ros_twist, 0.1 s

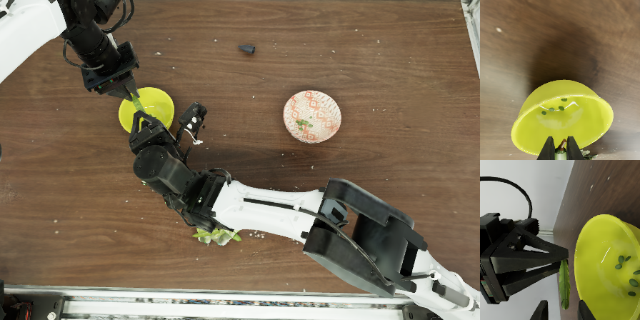R 348 178 96, 84 50 -22, -10 -26 -96, 21. L 413 210 85, -10 -25 -96, 42 -89 19, 9. Camera 31 -19 726, 36 2 -93, 3 -100 -1

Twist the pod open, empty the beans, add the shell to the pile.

right_twist: {linear: {x: 0.000, y: 0.000, z: 0.000}, angular: {x: 0.00, y: 0.00, z: 0.00}}
right_gripper: {position: 0.020}
left_twist: {linear: {x: 0.000, y: 0.000, z: 0.000}, angular: {x: 0.00, y: 0.00, z: 0.00}}
left_gripper: {position: 0.005}
